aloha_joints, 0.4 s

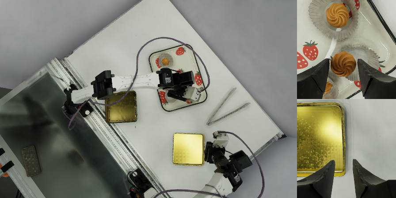R joints -10 111 88 -57 -17 -58, 384 -352 82, 20 26 -94, 76 -65 -2, 29. L joints -31 141 128 -51 14 26, 462 -11 66, 24 -44 -86, -87 -49 1, 43. Camera 268 -4 957, 5 7 -100, 78 -63 0
[-0.550, 2.453, 2.231, -0.882, 0.247, 0.452, 0.51, -0.181, 1.931, 1.527, -0.996, -0.298, -1.009, 0.35]

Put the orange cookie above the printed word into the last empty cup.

[-0.582, 2.348, 2.178, -0.928, 0.217, 0.396, 0.30, -0.181, 1.931, 1.528, -0.996, -0.298, -1.009, 0.37]
